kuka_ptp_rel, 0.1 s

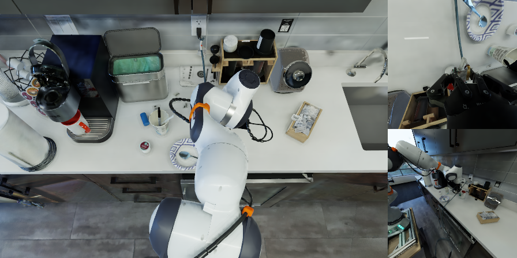R joints -28 20 15 -101 12 130 -20, 676 -126 154, 21 19 -96, 1 98 20, 40. Camera 143 -49 1061, 45 2 -89, 3 -100 0

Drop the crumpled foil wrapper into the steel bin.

PTP_REL {A1 0.57, A2 0.43, A3 1.51, A4 1.09, A5 0.65, A6 0.68, A7 -3.31}
GRIP(0.0)
